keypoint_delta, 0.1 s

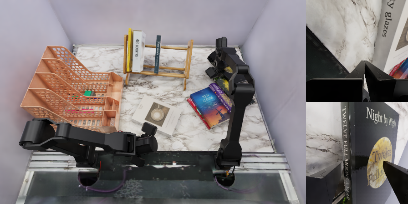R 422 809 699, 39 85 35, 77 -51 39, 62. L -3 799 245, 44 81 38, 33 -55 77, 0. Camera 853, 1 87 50, 100 -1 0

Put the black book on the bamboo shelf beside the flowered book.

R500509501512492506487508495 L500500500500500500500500500
